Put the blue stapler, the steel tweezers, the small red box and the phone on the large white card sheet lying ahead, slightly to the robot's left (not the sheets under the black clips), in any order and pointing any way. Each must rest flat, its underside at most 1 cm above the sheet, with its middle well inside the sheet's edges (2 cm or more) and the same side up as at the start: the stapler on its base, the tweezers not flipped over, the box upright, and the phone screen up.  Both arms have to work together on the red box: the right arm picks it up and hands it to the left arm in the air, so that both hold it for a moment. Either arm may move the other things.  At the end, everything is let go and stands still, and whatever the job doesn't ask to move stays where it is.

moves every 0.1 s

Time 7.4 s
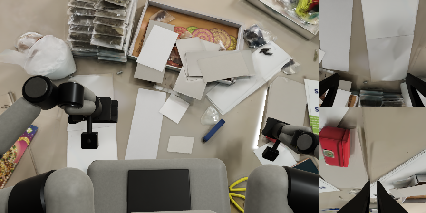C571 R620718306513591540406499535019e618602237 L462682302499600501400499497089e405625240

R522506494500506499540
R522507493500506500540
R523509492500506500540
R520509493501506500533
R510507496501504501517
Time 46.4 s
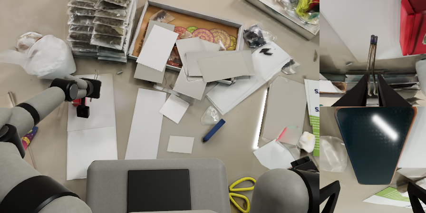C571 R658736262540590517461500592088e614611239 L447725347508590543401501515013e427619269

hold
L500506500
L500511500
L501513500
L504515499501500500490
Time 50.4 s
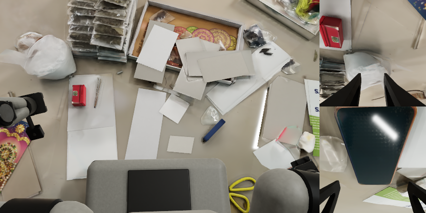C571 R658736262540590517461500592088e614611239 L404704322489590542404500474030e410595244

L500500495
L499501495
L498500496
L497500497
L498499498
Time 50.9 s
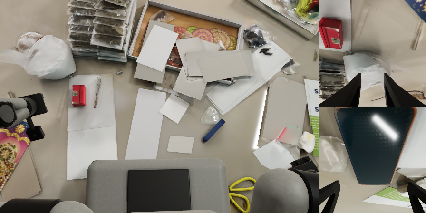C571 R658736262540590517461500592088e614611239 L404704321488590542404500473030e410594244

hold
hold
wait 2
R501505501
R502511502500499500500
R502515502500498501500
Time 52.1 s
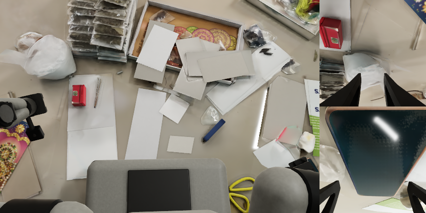C571 R660744262540590516459502591088e613619241 L404704321488590542404500473030e410594244

R497509502
R496508502
R496505503501500501460
R496503503501500501460
R497502502501500500460
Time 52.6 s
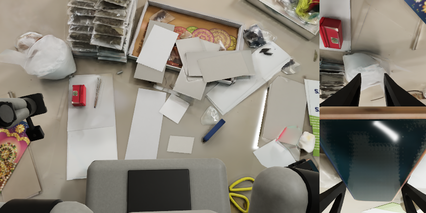C571 R660746262540590516459502591072e612621241 L404704321488590542404500473030e410594244

R497502502501499500460
R497501502501499501460
R498501502501500501460
R496491502
R495480503
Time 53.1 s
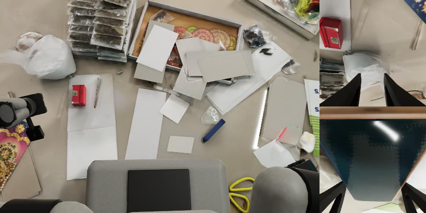C571 R657745262537591516458501591073e613618241 L404704321488590542404500473030e410594244

R485467511
R484456522501500497490
R475455530502493497490
R469459533502486498490
R466462530501484498490
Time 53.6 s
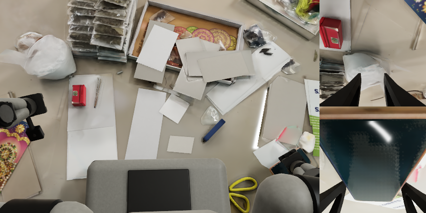C571 R640729271534592521446500584073e614601237 L404704321488590542404500473030e410594244

R467461530501485498490
R466461531502485498490
R466462530502484498490
R464463528501484499490
R463463528500485499490
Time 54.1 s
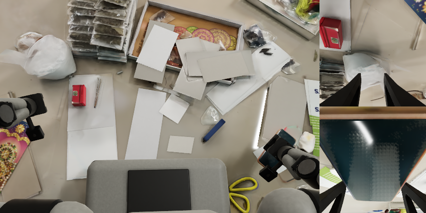C571 R620712284526591531424500565073e613588231 L404704321488590542404500473030e410594244

R464462529501485498490
R463463529502484499490
R463464528501484499490
R463464528501484498490
R462463530502484498490
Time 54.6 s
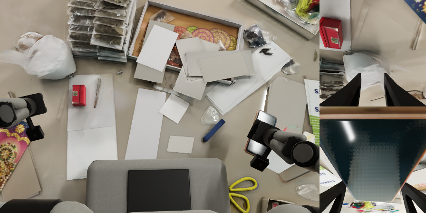C571 R598696297516591537409500541073e611581227 L404704321488590542404500473030e410594244

R463464530502484499490
R471472523501484499490
R477478519501483499490
R489488510501490499490
R496493507502496500490
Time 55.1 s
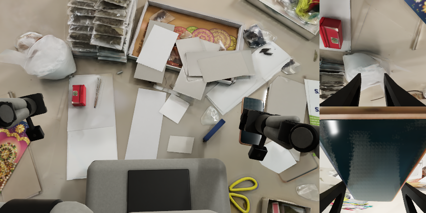C571 R588687304509591540402501520073e610579228 L404704321488590542404500473030e410594244

R499496503
R499496503
R500497503
R499497503
R500497502
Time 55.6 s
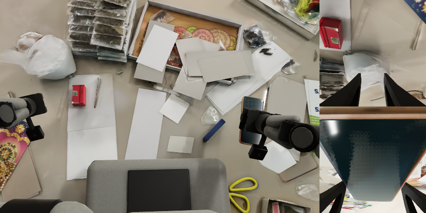C571 R588686305509591540402501520073e610579228 L404704321488590542404500473030e410594244

R500498501
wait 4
R499501501e500501502
R496505503499498499490e501503507
R492511505498495499490e501507515
R487519506496492499490e501511523
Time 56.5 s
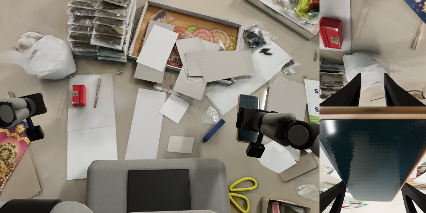C571 R585688307507591541401501515073e610581232 L404704321488590542404500473030e410594244

R483526506495490498490e500515530
R474531507494488499490e498520535
R467534509494486499490e495524540
R461537509494484499490e492527544
R454538509494483499490e487530546
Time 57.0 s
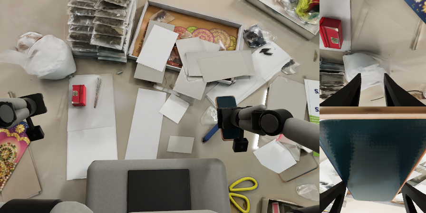C571 R571703312502594534401505491073e607591249 L404704321488590542404500473030e410594244

R446540508494481499490e482534547
R439540507495480499490e476537546
R433538506496480500490e470538545
R426536503497480501490e464538542
R420533500498480501490e458538539
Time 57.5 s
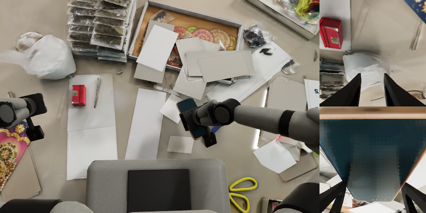C571 R540721315493596527409505458073e593608271 L404704321488590542404500473030e410594244

R414529496498480502490e453537534
R410524492498480502490e449536529
R408518490499481503490e446532524
R406511488501482504490e444528518
R407505485501483505490e444524513
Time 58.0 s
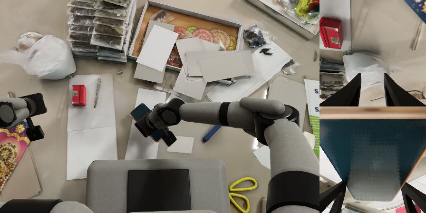C571 R497730312481595524428503431073e568622283 L404704321488590542404500473030e410594244

R411500481501485505490e446520508
R415494481502487505490e448515504
R420489481502488505490e451511501
R428486481502489504490e455508499
R438485482502491504490e461505497
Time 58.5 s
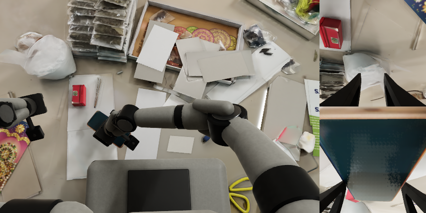C571 R459726304469592522445501417073e545628284 L404704321488590542404500473030e410594244

R447484483502493504490e467503496
R458487486501495503490e474502496
R470490489501497502490e480502496
R482494494e488501497
R493498497e495501499
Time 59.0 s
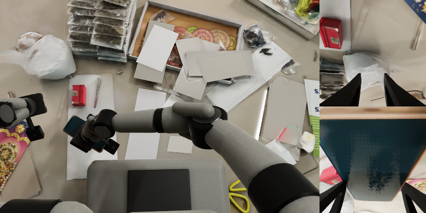C571 R443720299463590521451500413073e534629283 L404704321488590542404500473030e410594244

R499501499
R501502499
R501502499
R500502499
hold
hold
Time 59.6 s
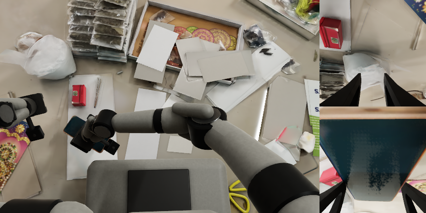C571 R443721299463591521451500413073e534629283 L404704321488590542404500473030e410594244

hold
hold
hold
hold
R500509500
R501518500499499500490
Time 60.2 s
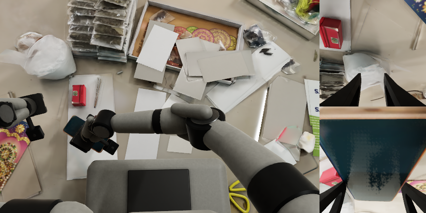C571 R443722299464591522450501413073e533630282 L404704321488590542404500473030e410594244

R501526499
R498527497
R496526496
R495526496
R496526496
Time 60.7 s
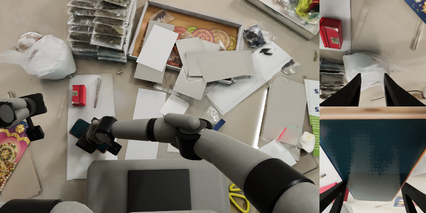C571 R444737300465591522450502413073e527637277 L404704321488590542404500473030e410594244

R496526496
R495520496
R494515495
R494508496
R494503496
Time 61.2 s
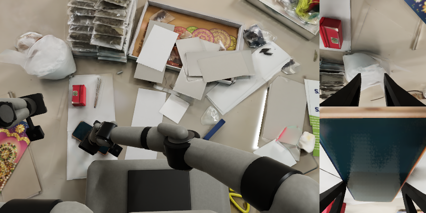C571 R444745300465591522450502413073e521641272 L404704321488590542404500473030e410594244

R497502497500498501518
R498501497500498501518
R498501497499499501516
R499501498
hold
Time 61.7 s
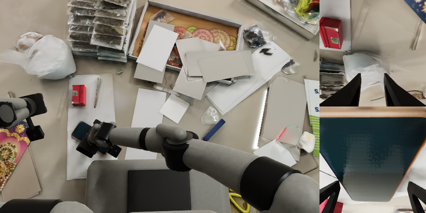C571 R443745299464591521451501413088e521641272 L404704321488590542404500473030e410594244

hold
hold
R503491501
R504481501
R516474509501503499500
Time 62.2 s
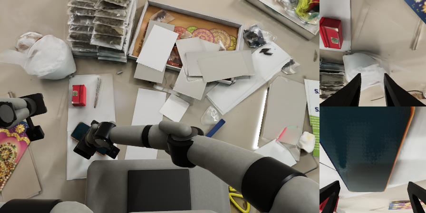C571 R441739296461590519452497412088e525639275 L404704321488590542404500473030e410594244

R529475516502506498500
R539480521502513497500
R539484520501518497500
R535484518501520498493
R533482517501520499493
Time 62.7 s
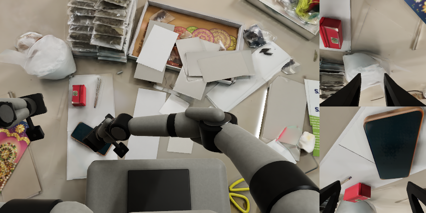C571 R455729303468591528431498427084e544634282 L404704321488590542404500473030e410594244

R533481517501520499489
R534482517501520498493e530488504
R534482517501520498490e528488503
R533481517501519499493
R533482515500520499490
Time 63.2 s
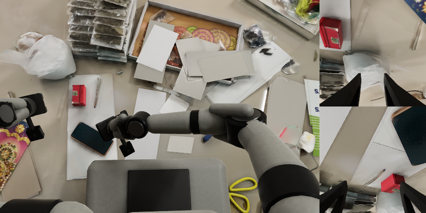C571 R469720309479591537411498455067e558630283 L404704321488590542404500473030e410594244

R534481516500520498494
R529483514500520498490
R526485513501520499493
R516492507501512499500
R507497502500504499500
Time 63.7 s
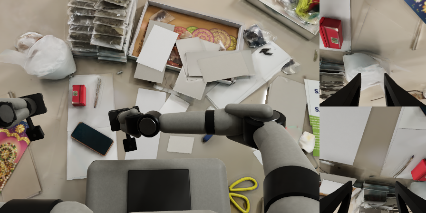C571 R480713314491590542402499480055e566629282 L404704321488590542404500473030e410594244

R503499501
R503499501
R503499501
R503499501
R502499501
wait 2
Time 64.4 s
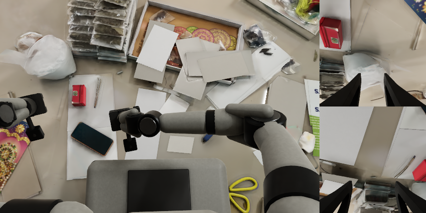C571 R480713314492591542402500481055e568628282 L404704321488590542404500473030e410594244

hold
R506503499498501500500e503499500
R521511496495506501500e511496497
R544520494491513502500e523491494
R567526492488521503500e534486490
R584528491488527503500e540482485
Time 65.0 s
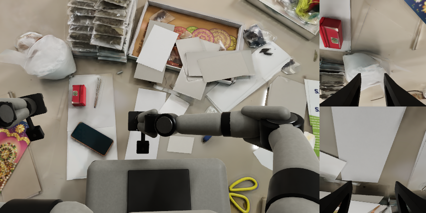C571 R500721311498596529400496505055e577624279 L404704321488590542404500473030e410594244

R596524492490532502500e543477481
R604518490492536501500e543474477
R605511488495537500500e540472474
R601505486498535498500e534473473
R588500485500531497500e528476475
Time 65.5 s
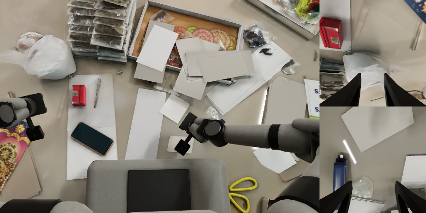C571 R551729304512598514422500563055e595613268 L404704321488590542404500473030e410594244

R568496487501524497500e520481479
R541496492502514498500e511488487
R515498498502505499500e504495495
hold
R497499502
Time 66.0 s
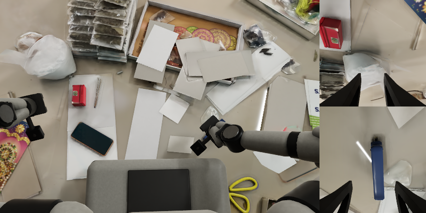C571 R566728300518598512435502576055e601608263 L404704321488590542404500473030e410594244

R498499502
R498500502
R498499502
R498499502
R499500501
hold
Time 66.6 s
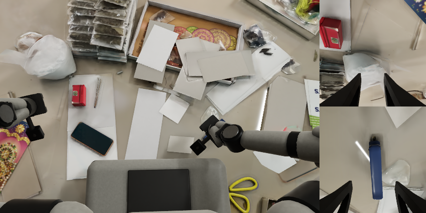C571 R566728301517598513435501576055e600608263 L404704321488590542404500473030e410594244

hold
hold
R503507504502498498493
R507514509504496495493
R507523508504495494493
R503529501503494495500
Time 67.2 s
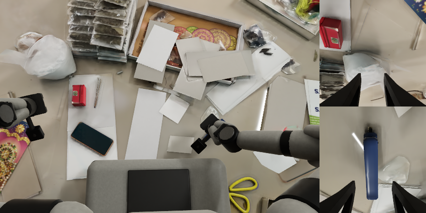C571 R568733305522595520431501572047e598613265 L404704321488590542404500473030e410594244

R499531497502496498500
R498530496
R500525496
R499519499
R498512498
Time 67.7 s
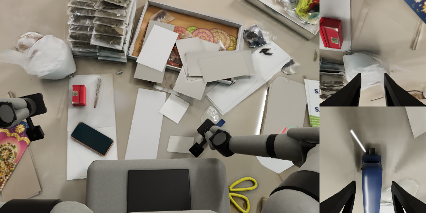C571 R568744305523595522429501570046e595622267 L404704321488590542404500473030e410594244

R499508498
R499504499499500500460
R500502499499500500460
R500502499499500500468
R500502498499500500480
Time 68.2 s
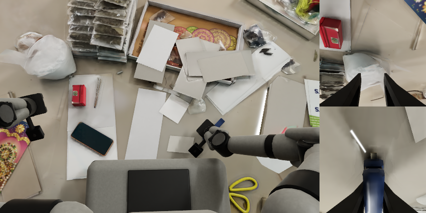C571 R568746305523595522429501570020e594623267 L404704321488590542404500473030e410594244

R500502498499500500480
R500501498499501500480
R499491499
R498481499
R486468507500496500490
